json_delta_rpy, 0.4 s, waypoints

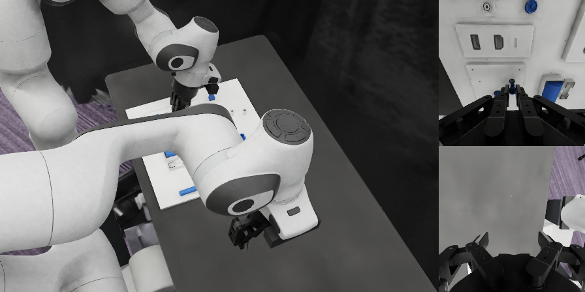R 326 -255 307, -3 -2 -100, -100 -2 3, 85. L 331 294 61, -34 -2 -94, -4 -100 3, 11. Camera 86 -585 1140, 24 54 -80, 91 -41 0

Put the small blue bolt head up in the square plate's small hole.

{"left": {"position": {"x": 0.9, "y": 1.2, "z": -11.7}, "rotation": {"roll": -0.1, "pitch": 0.1, "yaw": 0.0}, "grip": 0.00}}
